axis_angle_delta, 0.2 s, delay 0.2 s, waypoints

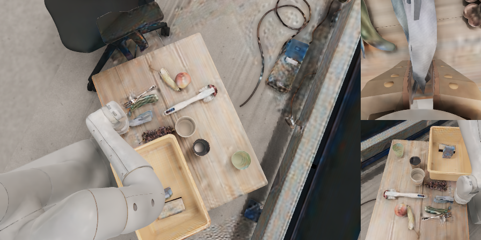R 364 113 13, 0 0 -100, -15 -99 0, 25. Camera 543 -81 1085, 6 10 -99, 91 -42 1

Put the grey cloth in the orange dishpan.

position: 0.0 0.0 0.1; rotation: -0.41 -0.66 0.63 0.3; gripper: 0.0
